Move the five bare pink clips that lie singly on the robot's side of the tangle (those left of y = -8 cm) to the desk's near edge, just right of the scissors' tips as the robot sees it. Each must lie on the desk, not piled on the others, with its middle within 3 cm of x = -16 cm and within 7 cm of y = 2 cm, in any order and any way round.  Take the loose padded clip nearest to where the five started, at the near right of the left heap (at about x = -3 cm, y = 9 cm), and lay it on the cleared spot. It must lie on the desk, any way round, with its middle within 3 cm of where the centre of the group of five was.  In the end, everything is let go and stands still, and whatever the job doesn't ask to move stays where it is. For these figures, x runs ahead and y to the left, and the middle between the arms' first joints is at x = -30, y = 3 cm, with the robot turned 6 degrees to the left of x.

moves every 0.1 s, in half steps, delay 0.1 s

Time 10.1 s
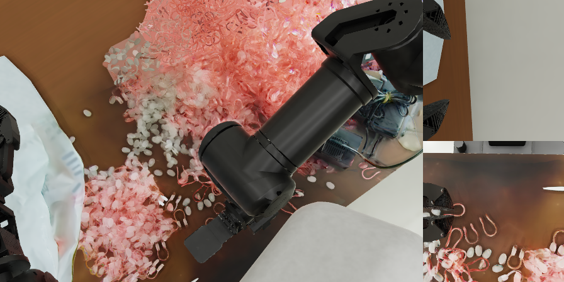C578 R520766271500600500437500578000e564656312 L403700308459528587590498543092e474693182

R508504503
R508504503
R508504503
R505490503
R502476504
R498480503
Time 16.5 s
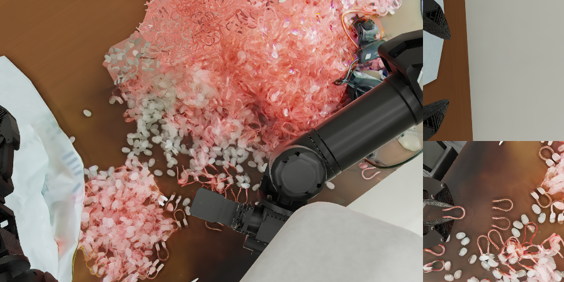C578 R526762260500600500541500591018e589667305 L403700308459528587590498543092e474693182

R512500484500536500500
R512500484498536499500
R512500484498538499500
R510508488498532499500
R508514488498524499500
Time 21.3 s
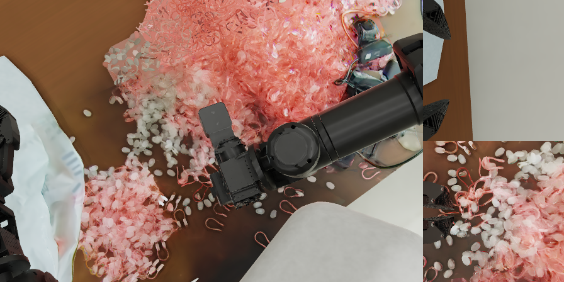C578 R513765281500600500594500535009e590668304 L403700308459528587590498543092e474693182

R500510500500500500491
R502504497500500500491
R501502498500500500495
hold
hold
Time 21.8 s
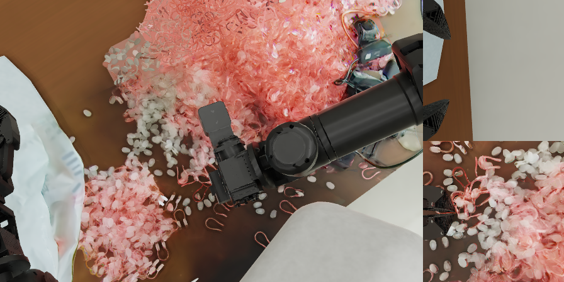C578 R513766281500600500594500535001e590668304 L403700308459528587590498543092e474693182

hold
R503488495
R504474493
R504478498
R501490503e497490508
R500496504e495492508
R500498504
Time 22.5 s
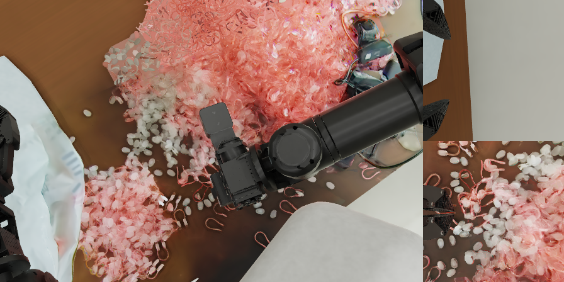C578 R513763280500600500594500535001e591667305 L403700308459528587590498543092e474693182

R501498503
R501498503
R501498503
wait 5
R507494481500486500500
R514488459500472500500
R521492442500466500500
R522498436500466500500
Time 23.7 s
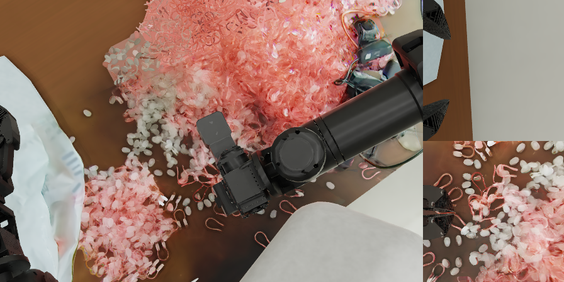C578 R515762274499600500587500549002e590666306 L403700308459528587590498543092e474693182

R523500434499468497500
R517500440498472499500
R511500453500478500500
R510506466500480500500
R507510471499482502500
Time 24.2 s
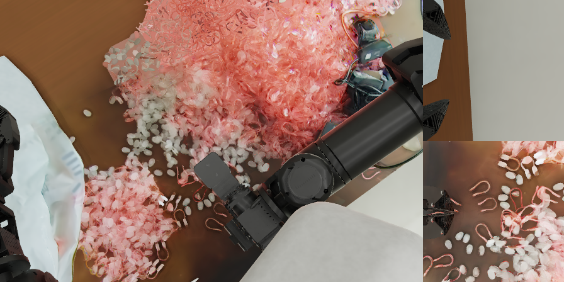C578 R520762261501600500574500568000e588667305 L403700308459528587590498543092e474693182

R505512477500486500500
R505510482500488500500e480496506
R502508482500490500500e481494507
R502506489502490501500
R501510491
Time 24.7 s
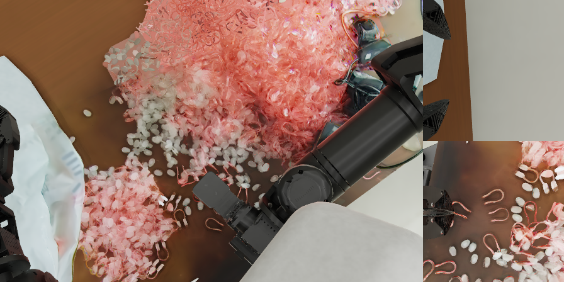C578 R522764257500600500567500574000e586667306 L403700308459528587590498543092e474693182

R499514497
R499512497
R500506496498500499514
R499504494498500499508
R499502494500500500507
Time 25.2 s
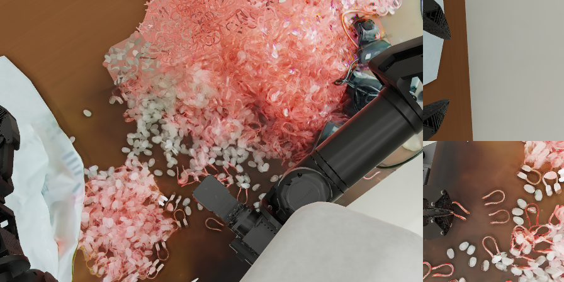C578 R522766257500600500566500575007e585667305 L403700308459528587590498543092e474693182

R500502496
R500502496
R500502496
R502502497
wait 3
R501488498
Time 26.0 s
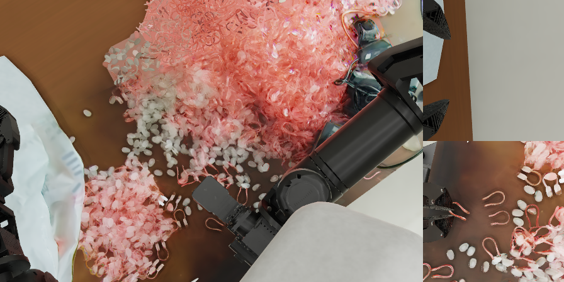C578 R521766257500600500566500575007e585668305 L403700308459528587590498543092e474693182

R501476498
R496474502500516500519
R490480512500532500519
R492490509500536500515
R491496506500536500506
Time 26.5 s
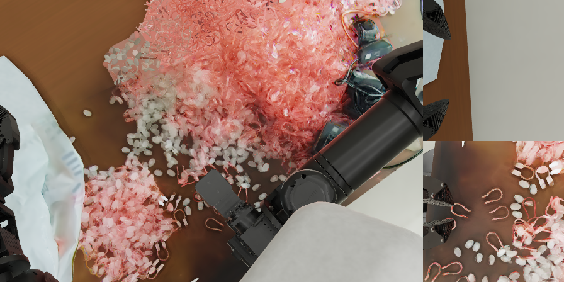C578 R521762257501600500578499562024e587669304 L403700308459528587590498543092e474693182

R491498506499536502500
R490496508499538502500
R493502507500536500500e501508491
R492508505500532500500e495510492
R494508501500520500500
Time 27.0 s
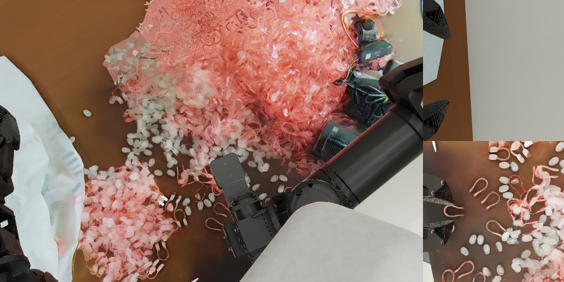C578 R518763259500600500594500534025e590672301 L403700308459528587590498543092e474693182

R497504501500510500500
R496498502
R496496502
R496496502
R496498502
R496498502
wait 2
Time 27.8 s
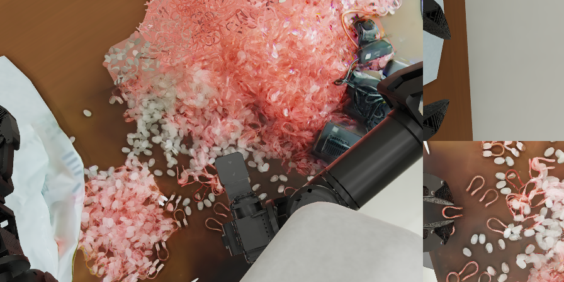C578 R518763259500600500595500530025e589673300 L403700308459528587590498543092e474693182

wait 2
R497506508500498500500
R493514515500496500500
R493510515
R496510509
R499514502
R502510501500500500485e491494506
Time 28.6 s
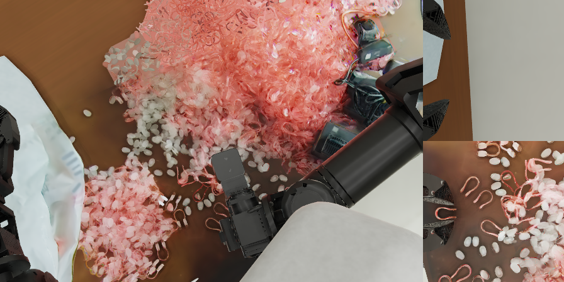C578 R517766261500600500595500531025e588672301 L403700308459528587590498543092e474693182

R504504498500500500485e493494507
R502502501500498500488
R499502497500498500495
R501502498500500500495
R503502499500500500495
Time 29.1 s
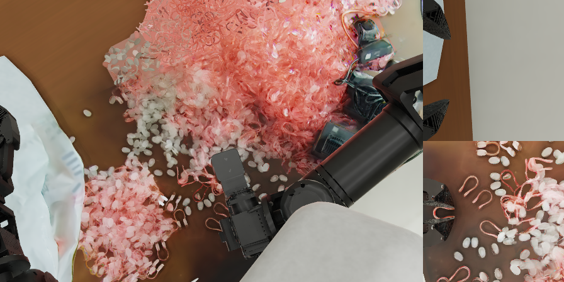C578 R517766261500600500595500532015e588671301 L403700308459528587590498543092e474693182

R502486501500500500505
R502472501
R499478502
R498492503
hold
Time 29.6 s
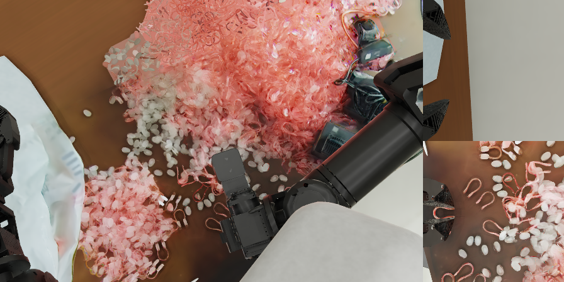C578 R517763260500600500595500532015e588670302 L403700308459528587590498543092e474693182

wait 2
R502494497500486500500
R505488489500470500500
R508492484500464500500
R510498480500464500500
R508508484500470500500
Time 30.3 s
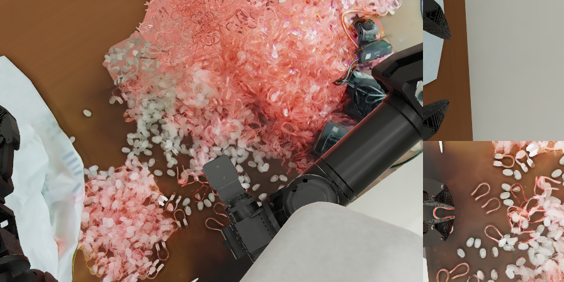C578 R519762258500600500585500553015e586668305 L403700308459528587590498543092e474693182

R503512488500476500500
R504516491500482500500e475490510
R501514491500484500500e475490510
R503514495501490498500
R500516496
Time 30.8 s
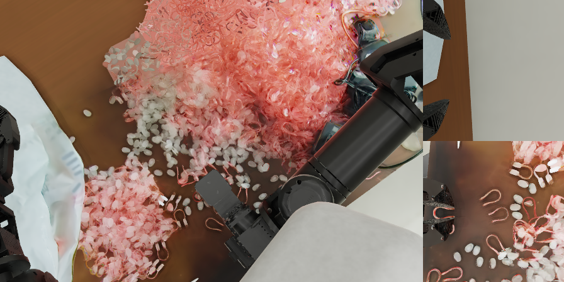C578 R520765256500600500576500565015e582666307 L403700308459528587590498543092e474693182

R500514496
R502508494500498500514
R502504494500498500505
R502502494
R502502494
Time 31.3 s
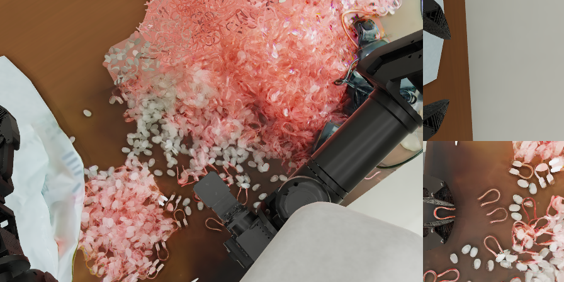C578 R519766256500600501576500565021e581667306 L403700308459528587590498543092e474693182

R503502495
R503502495
hold
hold
hold
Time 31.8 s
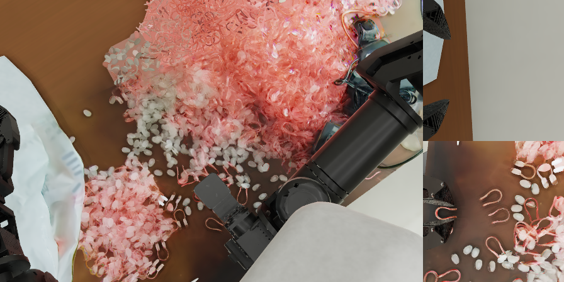C578 R520766256500600500576500565021e581667306 L403700308459528587590498543092e474693182

hold
R500488500
R500474500
R489474510500488500505
R475480520500476500505
R463488528501470503500
R460494529501470503500
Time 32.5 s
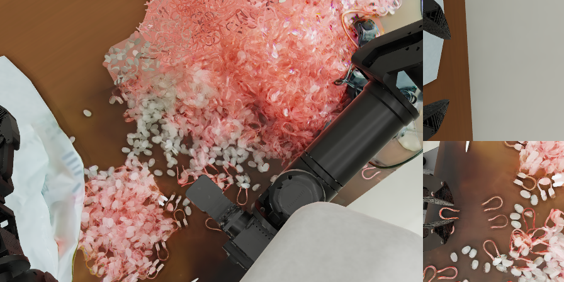C578 R517762256500600499564501576024e578663309 L403700308459528587590498543092e474693182

R475498524502484501500
R478498519503486499500
R481500514501482498500
R475498517502482501500
R483498515502490501500
